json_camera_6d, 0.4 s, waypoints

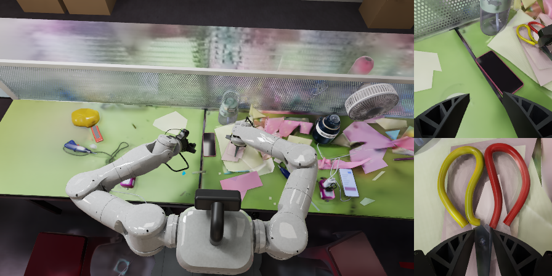R 175 37 1351, 9 21 97, 95 28 -15, 21. L -85 23 1215, 35 -9 93, 84 47 -27, 50. Camera 1212, 1 -51 -86
{"right": {"position": [0.175, 0.037, 1.351], "rotation": [0.303, -0.937, 0.176, 0.949, 0.279, -0.145], "gripper": 0.021}, "left": {"position": [-0.085, 0.023, 1.215], "rotation": [0.415, -0.879, -0.234, 0.842, 0.468, -0.268], "gripper": 0.050}}

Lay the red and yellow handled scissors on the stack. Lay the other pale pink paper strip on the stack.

{"right": {"position": [0.175, 0.036, 1.358], "rotation": [0.296, -0.940, 0.168, 0.951, 0.273, -0.147], "gripper": 0.000}, "left": {"position": [-0.085, 0.023, 1.215], "rotation": [0.414, -0.880, -0.234, 0.842, 0.468, -0.269], "gripper": 0.050}}
